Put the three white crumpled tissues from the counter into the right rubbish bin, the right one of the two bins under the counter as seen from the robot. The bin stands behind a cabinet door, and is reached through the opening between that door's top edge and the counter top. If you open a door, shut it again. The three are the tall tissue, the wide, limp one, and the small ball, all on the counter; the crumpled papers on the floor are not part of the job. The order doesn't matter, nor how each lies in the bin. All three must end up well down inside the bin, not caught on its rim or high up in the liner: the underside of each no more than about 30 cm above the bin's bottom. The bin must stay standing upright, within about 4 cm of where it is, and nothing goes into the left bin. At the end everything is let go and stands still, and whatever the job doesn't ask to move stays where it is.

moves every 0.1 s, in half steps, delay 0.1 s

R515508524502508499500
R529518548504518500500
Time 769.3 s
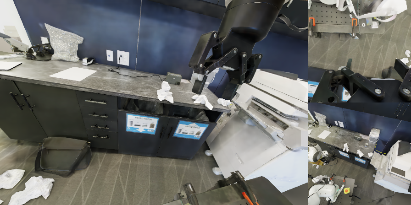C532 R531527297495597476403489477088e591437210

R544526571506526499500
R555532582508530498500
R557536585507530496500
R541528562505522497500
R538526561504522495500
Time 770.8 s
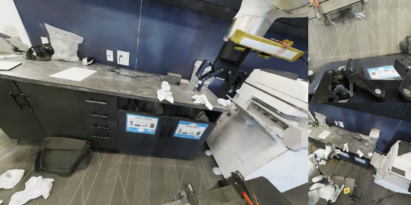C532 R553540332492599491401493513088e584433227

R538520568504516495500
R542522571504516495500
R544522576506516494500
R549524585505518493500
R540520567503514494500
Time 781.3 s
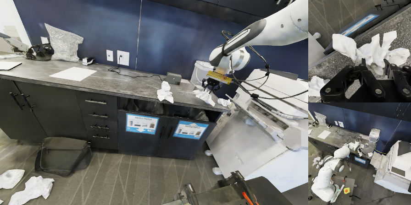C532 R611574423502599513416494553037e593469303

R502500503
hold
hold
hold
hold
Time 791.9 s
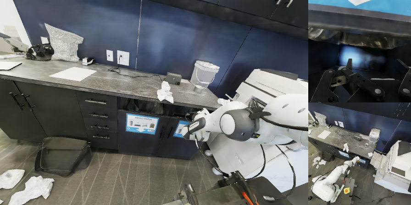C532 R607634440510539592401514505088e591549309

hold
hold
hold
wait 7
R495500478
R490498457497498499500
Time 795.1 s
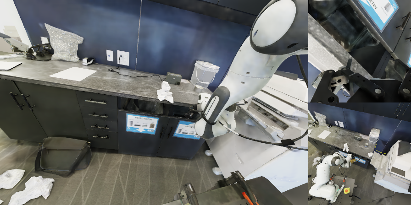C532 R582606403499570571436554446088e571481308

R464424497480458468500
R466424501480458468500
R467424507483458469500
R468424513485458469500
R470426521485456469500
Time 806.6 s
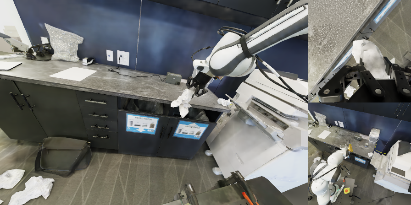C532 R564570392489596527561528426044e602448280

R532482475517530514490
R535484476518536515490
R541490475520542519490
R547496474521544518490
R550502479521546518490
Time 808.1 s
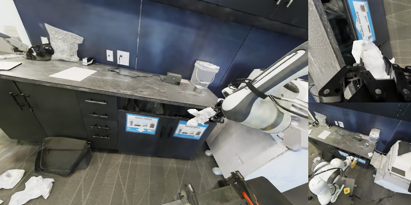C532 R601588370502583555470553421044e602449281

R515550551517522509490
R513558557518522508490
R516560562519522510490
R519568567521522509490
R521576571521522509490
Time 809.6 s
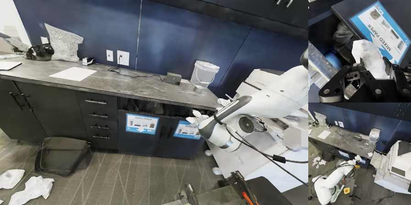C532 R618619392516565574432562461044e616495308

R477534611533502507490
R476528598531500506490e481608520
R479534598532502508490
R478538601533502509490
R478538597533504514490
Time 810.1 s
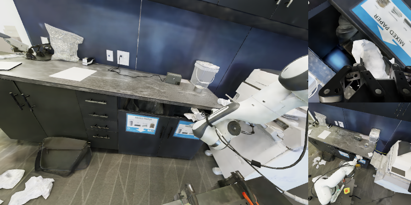C532 R618624405516556581427562472044e616510311

R479536590533508518490
R480532580532510521490
R482526574531510524490
R485520572531510526490
R490518572529512527490
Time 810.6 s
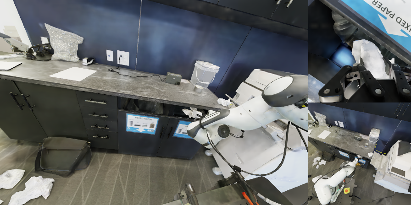C532 R617629417515546587417554486043e615525311

R492520573524512530490e467602486
R493524575519512530490e459596488
R490520560516506521490
R485518556513504516490
R482518549510504515490
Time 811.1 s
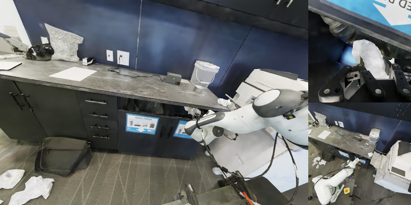C532 R618631427515541590407537499043e612536309

R481520547508502514490
R482518542509502511490
R484516537508500507490e458552494
R485514531507500505490e456548495
R483514528506500506490
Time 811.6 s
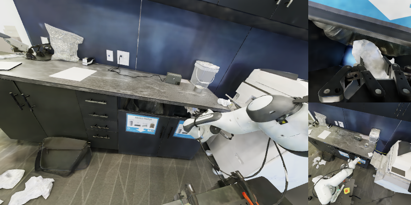C532 R618633433515541590404527504043e609542308

R482514529506500506490
R484512529505500504490
R485510522
R485510515503498498540
R485510510503498496540
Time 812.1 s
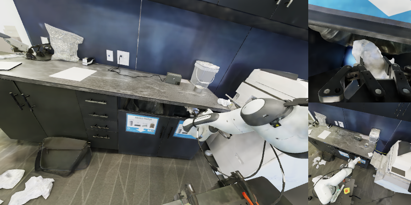C532 R617634437514541590402521506043e606545308

R486510508503496496540
R485508506504496495537
R485508506504496495528
R485506506504496495519
R490500508504498495511
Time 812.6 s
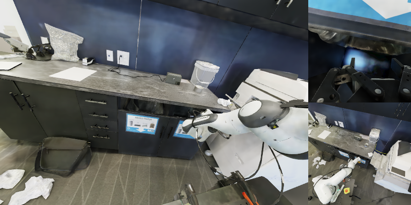C532 R616635437514541590402521506077e605546308

R499494507
R506490506
R506494503
R504498500
hold
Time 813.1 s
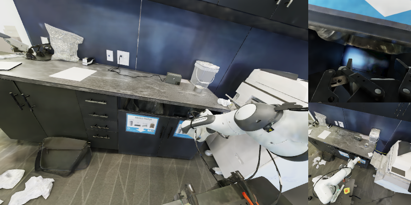C532 R616635438514539591403523505088e602549307

hold
R496500497
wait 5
R509494479499502503492
R519488460498504505492
R530480442498506505494
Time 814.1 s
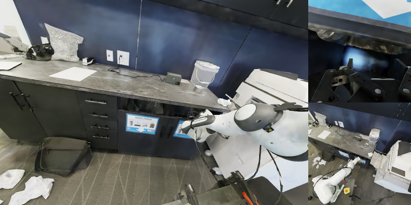C532 R615635437514539591403522506082e603548307

R539474430497508506500
R543466421492508507500
R542460415490508506500e552380519
R541452413486508503500e546368520
R542446410484508500500
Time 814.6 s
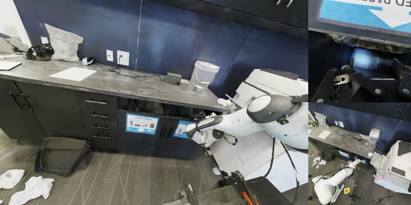C532 R623633425518539590403520511080e611538309

R526454431484506500500
R527446430480504497500
R533438427478502494500
R544416423472500486500
R554400424466496480500
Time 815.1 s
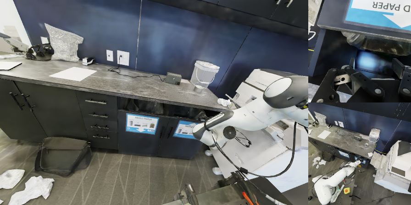C532 R631625414522546586403522513080e617520310

R555384438460490477500
R551378449451486474500
R548374467449482474500
R542374477449480474500
R533382493449482471500
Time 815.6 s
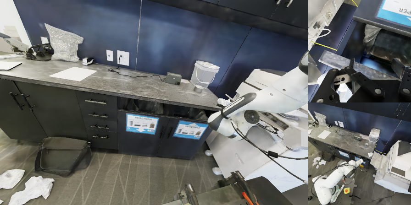C532 R644609408526558577407537504080e618494307

R528392505453486469500
R520402523455488468500
R512408539456488470500
R513414557457486471500
R517416571457484471500
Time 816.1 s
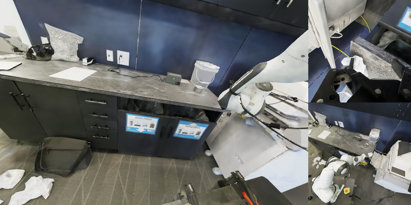C532 R657587409536574557417553484080e600471303

R515432572463484475500
R513448568470484478500
R503482555481486486500e470534521
R497506543487488489500
R490520531492490493500
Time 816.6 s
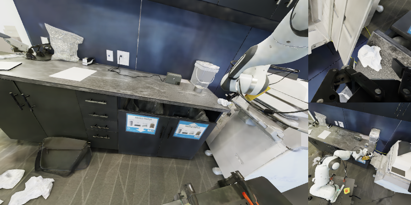C532 R662572417543579544424558470080e583470304

R485522527495492496500
R479518528496492497500
R476514527497492499500
R477510524497494499500
R482508517
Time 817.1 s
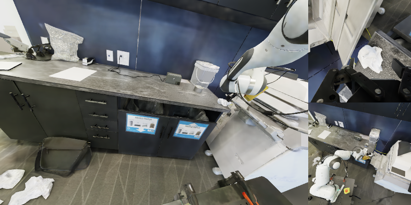C532 R663574419544579543427559466080e583472305

R489504509
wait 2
R503498496
R503498496
R503498496
R503498496
R503498496
hold
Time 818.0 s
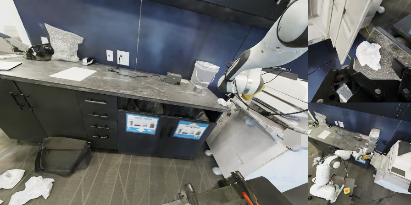C532 R661575421543579543427559465080e582474306

hold
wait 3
R508514510
R518530520501498502500
R528548530
R537560539
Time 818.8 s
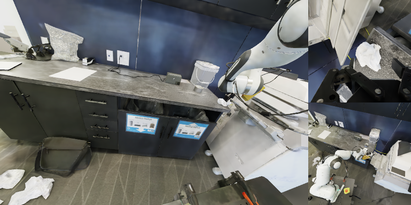C532 R662576421542580543426558465080e584475307

R539564542
R535562542500496496500
R527554540500494496500
R520546537500494496500
R514532529500496496460
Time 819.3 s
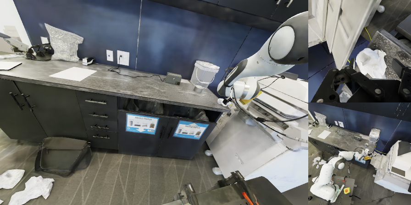C532 R667584425542580543426558466080e589482310

R510520522498496497460
R505514518499496498460
R505510513499496498460
R503510510499496498460
R504512507499496498460
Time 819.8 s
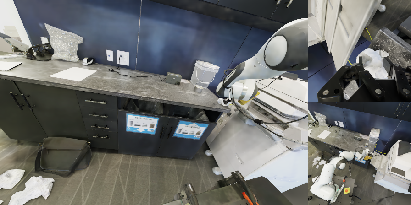C532 R668587427542580544426558465044e591486312

R501512506499498498461
R501510506499498498465
R500506504502498499465
R500504500500500500466
R499504498
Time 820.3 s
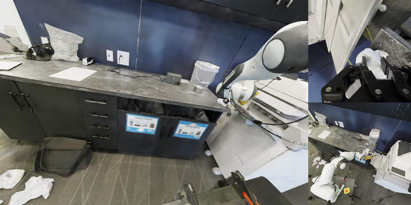C532 R669588429542579544427558464035e591488312

R499504498
R499504498
R499504498
R495492496
R490482494
R483460489
R474442487
R470430483
R469424476
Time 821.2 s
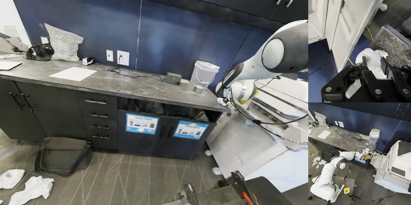C532 R668586430542579545428559464034e590487312

R477440471
R483456470
R490472469
R493478472
R494480473
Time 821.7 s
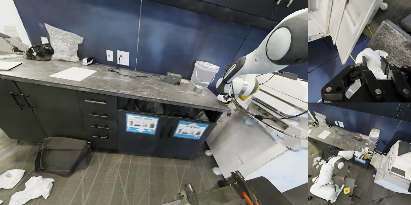C532 R665580429542579545428559464034e588482311

R495478478
R492480482
R493486483
R496494489
R499500494
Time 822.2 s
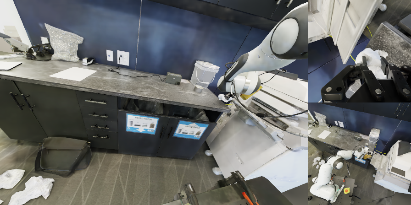C532 R664577427542579544427559464034e587479309

R502504499
R504504503
R503504505
R503502505
R503502505
R503502505
R503502505
R503502505
R503502505
R486504483506504503490
R471506461512508509490
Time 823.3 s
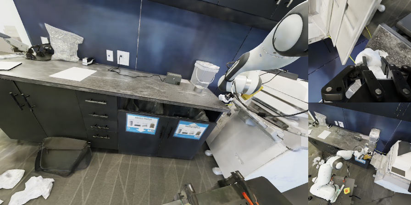C532 R664577426542580543427558464033e586478309

R453508437518510515490
R438506418521512521490
R440498417519510522490
R437492411520510523490
R438488409521512525490
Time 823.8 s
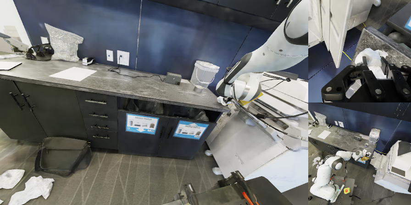C532 R657581417539578549420555475033e587472305

R442488409518512524490
R440490405518512524490
R439492403518512524490
R449490416515510519490
R450494418515508519490
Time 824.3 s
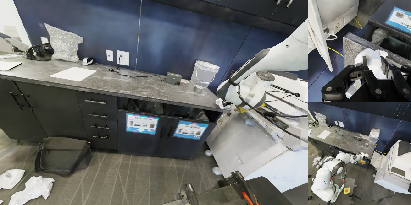C532 R647583404531578555411544487033e596463298

R445498418516508521490
R456496433512506518490
R455506431512506518490
R450510434513508520490
R459506447511506517490
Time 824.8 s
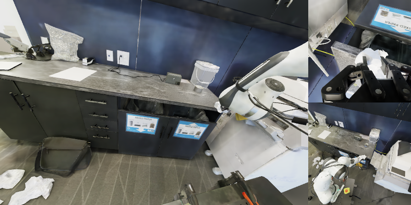C532 R638587393524576560406533495033e605460293

R455520452511508517490
R452534458510508515490
R460530470510508510490
R457546476510508510490
R456554483511508512490
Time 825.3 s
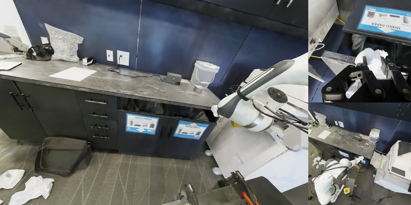C532 R629592385519575563403523501033e610462293

R468544488509506509490
R467552493509506509490
R467556498511506508490
R461562508512506509490
R460570518514504508490
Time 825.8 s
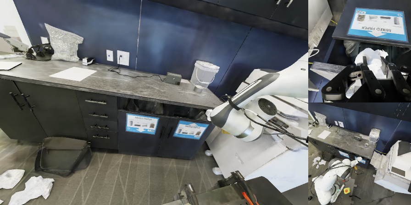C532 R620602383516574565401516505033e612471299

R462572530516504507490
R464572538517504506490e501606552
R466570551519502505490e493610550
R471566559521502504490
R482560570523502501490
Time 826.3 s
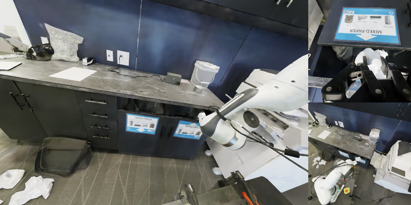C532 R612614386512571569401510507032e614484306

R490556577525502500490
R500550587526502497490
R508546592528504496490
R512538601530504497490
R513530605533504498490
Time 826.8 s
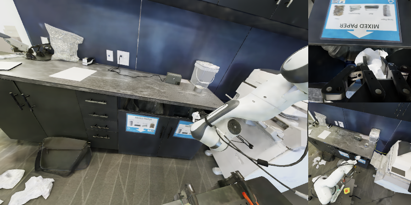C532 R607625399509562578400506507032e613504312

R513520582528504496490
R513514582528504496490
R512508587528504496490
R510508597529504498490
R512510601526504497490
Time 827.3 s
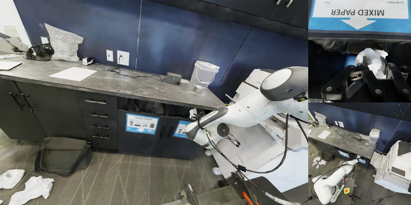C532 R607628415509550586400505508032e610520313

R510520597520504498490e458606494
R511526590515504498490e456602490
R510520568511502499490
R511520558508502498490
R514520550505502497490
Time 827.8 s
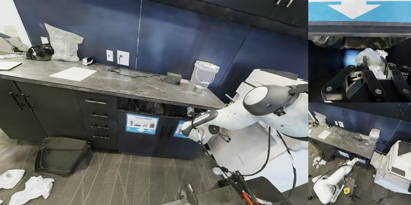C532 R607631429510543590400503509032e605534312

R516518546505502497490
R514514538
R513512532
R513512527
R512510525
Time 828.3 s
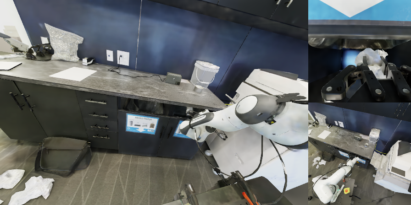C532 R607634436510542590400504509032e601542311

R511508524501500497490e475534491
R511508524e475532491
R510506522
R510502515502502499540
R512502509502504499540
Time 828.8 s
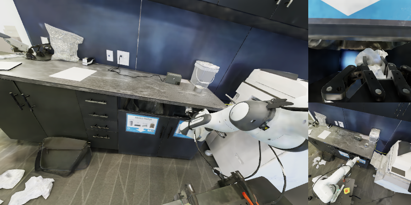C532 R607636439509542590400504508032e598546310

R514502504502504499540
R513502502501504497540
R514502501501504497539
R514502501499504498530
R512502500499504498521
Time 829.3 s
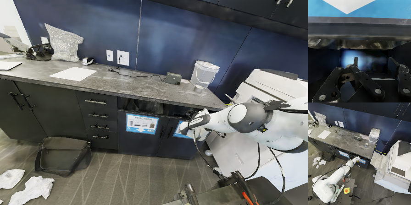C532 R607636440509541591400504508071e597548309

R507502501500502500513
hold
hold
hold
hold
